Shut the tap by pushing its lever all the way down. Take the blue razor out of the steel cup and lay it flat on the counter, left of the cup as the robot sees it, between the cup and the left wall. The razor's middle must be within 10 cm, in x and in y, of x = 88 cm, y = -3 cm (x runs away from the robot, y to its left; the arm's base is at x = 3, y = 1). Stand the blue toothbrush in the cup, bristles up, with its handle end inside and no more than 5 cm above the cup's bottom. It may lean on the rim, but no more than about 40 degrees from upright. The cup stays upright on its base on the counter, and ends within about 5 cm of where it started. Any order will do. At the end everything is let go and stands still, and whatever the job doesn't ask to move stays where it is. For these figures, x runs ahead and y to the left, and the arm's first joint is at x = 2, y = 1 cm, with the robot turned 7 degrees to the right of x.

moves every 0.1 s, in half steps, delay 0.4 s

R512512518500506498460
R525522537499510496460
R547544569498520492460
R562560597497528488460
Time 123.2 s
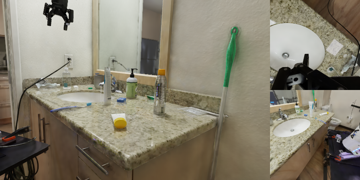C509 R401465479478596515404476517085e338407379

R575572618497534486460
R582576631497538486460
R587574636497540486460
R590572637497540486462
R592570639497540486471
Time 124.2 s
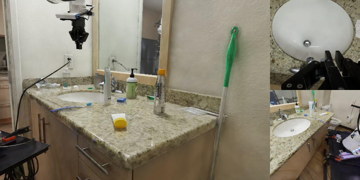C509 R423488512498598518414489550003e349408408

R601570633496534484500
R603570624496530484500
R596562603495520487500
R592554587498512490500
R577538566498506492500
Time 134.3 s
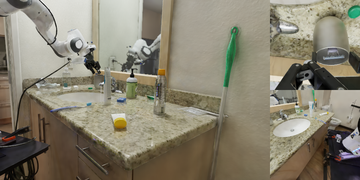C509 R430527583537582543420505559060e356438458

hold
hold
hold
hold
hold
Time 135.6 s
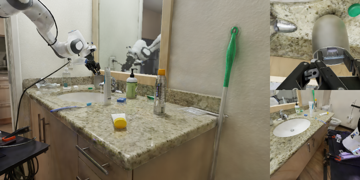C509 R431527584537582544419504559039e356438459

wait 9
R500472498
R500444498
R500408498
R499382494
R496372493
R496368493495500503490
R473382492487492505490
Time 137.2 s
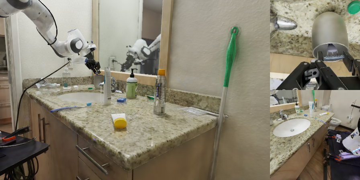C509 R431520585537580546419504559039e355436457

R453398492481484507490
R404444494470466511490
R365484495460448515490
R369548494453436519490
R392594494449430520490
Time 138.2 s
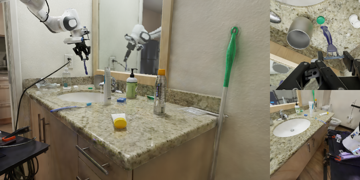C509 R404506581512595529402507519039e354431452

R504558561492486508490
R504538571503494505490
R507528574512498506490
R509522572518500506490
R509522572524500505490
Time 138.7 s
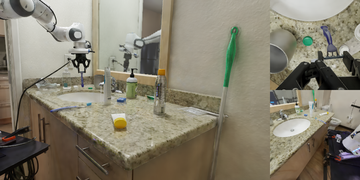C509 R401528583501599513400502493039e359445462

R511528573528502506490
R511534573528502506490
R510542570530502505490
R510546568530502505490
R509552564532502507490
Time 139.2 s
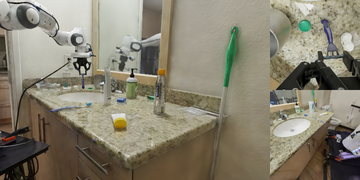C509 R399531596499597523400501491039e360455467

R507556558532500507490
R507558548532500507490
R506560542532502507490
R506560534532502507490
R507560529530502505490
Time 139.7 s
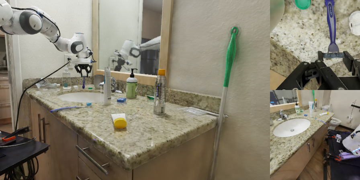C509 R399537608498591542400501492039e362460469

R507556521522500505490
R508550515514500505490
R507542513509500504490
R509536514505502503490
R509522514
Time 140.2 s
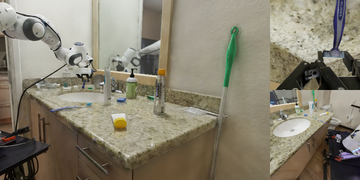C509 R399548614496581558400501492039e364466470

R511512514
R511504514
R511502512
R509500512
R509500512
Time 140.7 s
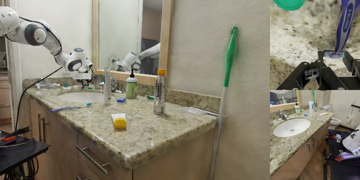C509 R398554615496580559400501492039e365470471

R509502510
R508502506
R505502505
R504500501
hold
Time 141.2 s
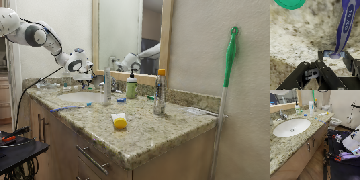C509 R399555616496579561400501492039e365472471

hold
hold
R497500497
R497500497
hold
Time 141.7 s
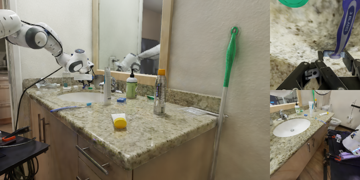C509 R400555617496579561400500493039e366474471

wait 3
R497500497500498500517
R497500497500498500517
R499500496500498500517
R501498496500500500512
R501498496
R501498498
R501466494
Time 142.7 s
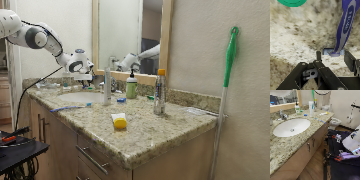C509 R399555617495579561400500492052e366474471

R500436492
R501396485
R499368480
R501366444490506502500
R504374411482512504500
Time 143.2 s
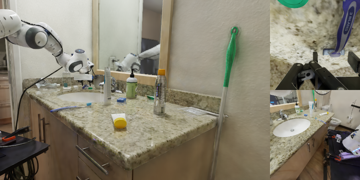C509 R400551617496578562400501492056e366469470

R511400362474522504500
R517422326468530503500
R520448296464534504500
R519462282463536507500
R518476278463538511500
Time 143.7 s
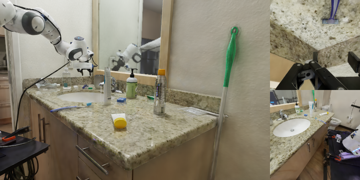C509 R402527608498581559400500496056e364450462

R516486279464538513500
R515492283466538512500
R514494287466538514500
R513492294468538514500
R512488298468538514500
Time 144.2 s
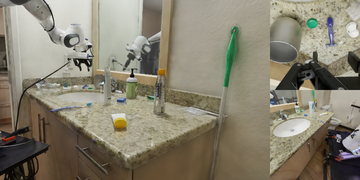C509 R407522577502590543401496513056e359429448

R513486302470538511500
R514486306470538511500
R517486309472538513500
R519484311472536513500
R522484312472536511500
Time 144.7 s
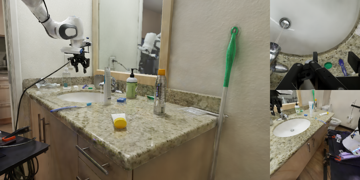C509 R411523539500598522406492534056e354416431

R524484314472538511500
R525484316472538511500
R525484317472538511500
R526486319471538509500
R526488321471538509500
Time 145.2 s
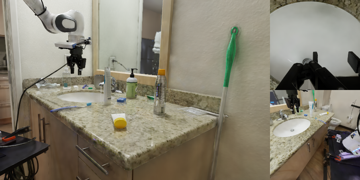C509 R414523503493600503416492554056e351409416

R526500323472538511500
R527512327475536514500
R529528335477536516500
R531540343479534515500
R539554384484528512500
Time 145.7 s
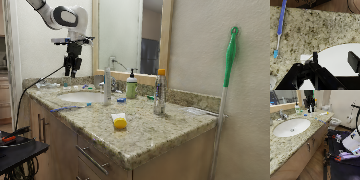C509 R418524467482597486429497571056e350407405

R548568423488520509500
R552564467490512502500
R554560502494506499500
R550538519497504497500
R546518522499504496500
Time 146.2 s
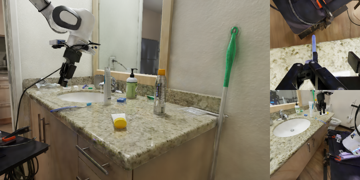C509 R420533439467592481444497583056e353408403

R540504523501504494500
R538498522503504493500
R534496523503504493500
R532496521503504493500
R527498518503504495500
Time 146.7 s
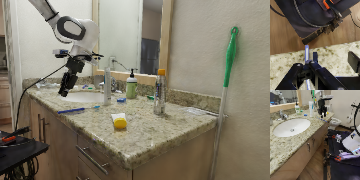C509 R423541436465591477445500583056e358410409

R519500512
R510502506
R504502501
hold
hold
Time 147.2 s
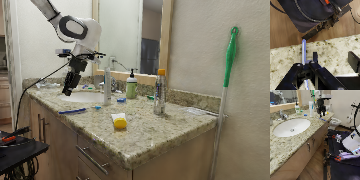C509 R427540439467592479446500584056e359410410

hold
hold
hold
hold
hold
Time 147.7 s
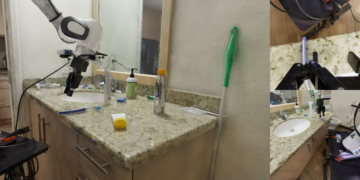C509 R427540439467592479446500584056e360410411

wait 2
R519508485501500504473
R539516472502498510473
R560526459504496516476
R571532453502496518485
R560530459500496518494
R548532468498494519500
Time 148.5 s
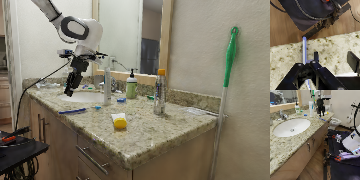C509 R428540438466592480447499585045e362411412

R536532477498494517500
R525526486497494515500
R516526490499496513500
R507526494498496511500
R503524495500498508500
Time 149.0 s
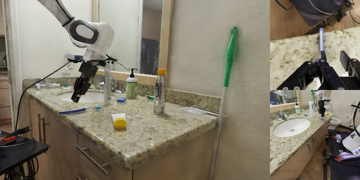C509 R439546432461590482446494584029e369416418

R501518496500498508500
R501518496501498506500
R501520498501498506500
R501522498501498506500
R502524500
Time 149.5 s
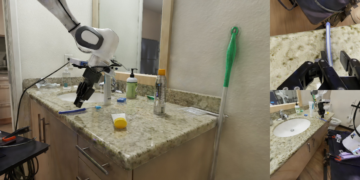C509 R441550431459589480446493584029e374419422

R504520499
R504516499
R506512499
R506510499
R506510499
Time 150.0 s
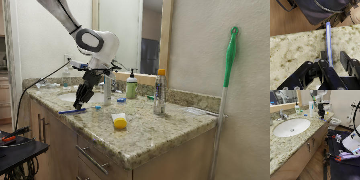C509 R440552431457588480446493584029e375420423

R506510499
R506508499
R504506499
R502504501
hold
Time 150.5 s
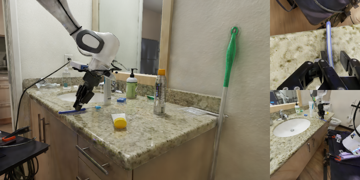C509 R440553431457588480446492583029e376421424

hold
hold
hold
hold
R500498498500500500471
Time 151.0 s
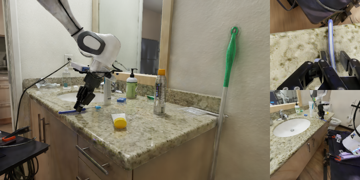C509 R441554431456588481445491583029e377422424

R500498498500500500471
R500498498500500500474
R500498498500500500483
R500498498500500500491
R500498498500500500493
R498498499500500500493
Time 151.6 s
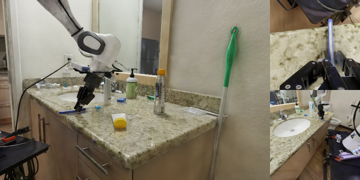C509 R441554431456588481445491583009e377422424

R498498499500500500493
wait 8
R500470498501500498493
R500440498503500495493
R487404513506498488493
R472378529506496482493
R442374561505492476493
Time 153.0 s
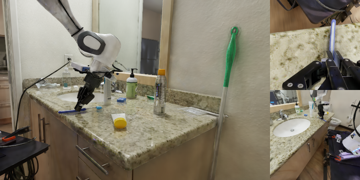C509 R441554431457588481445491583008e375420422

R418380589501492471493
R409396612503490469493
R415412627506488466493
R436430638512488464493
R455444642518488465493
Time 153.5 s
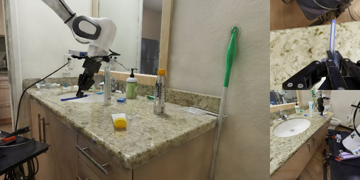C509 R439536439467593485442492581008e365413414

R473454646523488468493
R486462649524488470493
R489464655526488469493
R489466663526488471493
R488464669529488473493
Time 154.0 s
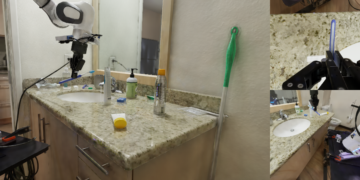C509 R426521468487599494434496575008e350407404

R489462673529488475493
R492462676529488475493
R495464680527488475493
R496468684528488477493
R496472686528488477493
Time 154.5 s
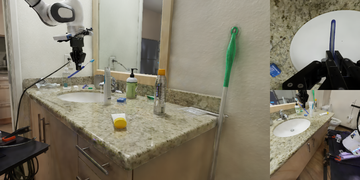C509 R423513498506599512425496566008e347407405

R497474688528488477493
R497474690527488475493
R506480692527488475493
R514486694527488475493
R537504693527488475493
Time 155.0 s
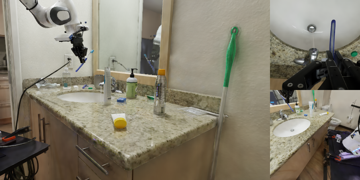C509 R420503529519592533418497557008e348408413

R553520693528488477493
R566536684526488480493
R572546678525486482493
R572548658518490490493
R568546640511494493493
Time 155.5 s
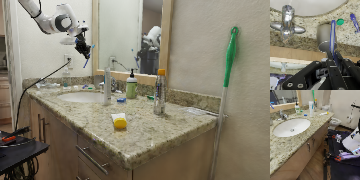C509 R421498560529580552413498550008e352415429

R553536613505496497493
R541530595
R522524567
R510520545
R505518530
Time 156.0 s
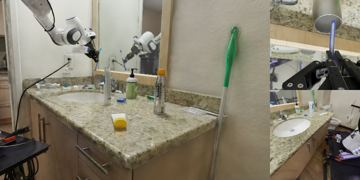C509 R432504584532572561411501546008e360427446

R501518520
R500518516
R499516513
R500512510
R499508506
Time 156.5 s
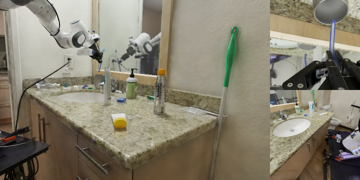C509 R435505590533571562411501545008e363434453

hold
hold
R499498496
R499498496
R499498496
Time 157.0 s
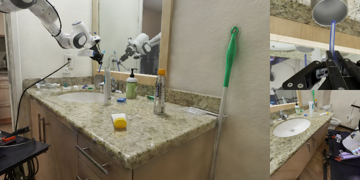C509 R435507592531572562410500544008e364436454

R499498496
R499498496
R499498496
R497498497
R497498497
R497524497
R497550497
R497580497
R499602502
R501600506
R504590507505500497493
R504572509507500496493
R504556509507500496493
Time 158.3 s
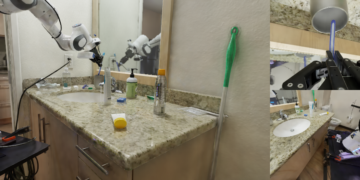C509 R434517591530574560410500544008e365439456

R504544507507500496493
R504538507507500496493
R504524507507500496493
R504514509505500497493
R504506509505500497493
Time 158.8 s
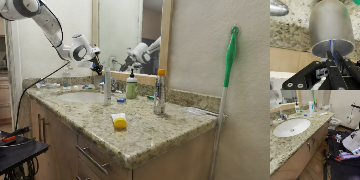C509 R434530591530574560410500544008e366444459

R504500509505500497493
R504500509505500497493
R504500509505500497493
R504502509505500497493
R504504507
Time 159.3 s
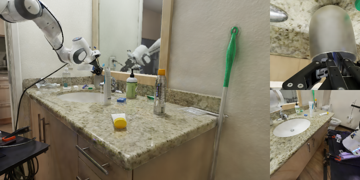C509 R434533591530574560410500544008e367446460

R501502506
hold
hold
hold
hold
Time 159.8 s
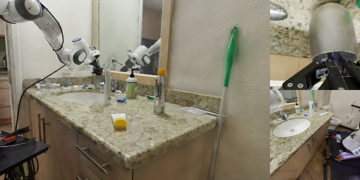C509 R435533592531572562410500544008e367447460

hold
hold
hold
R500502498500500500520
R500500498500500500520
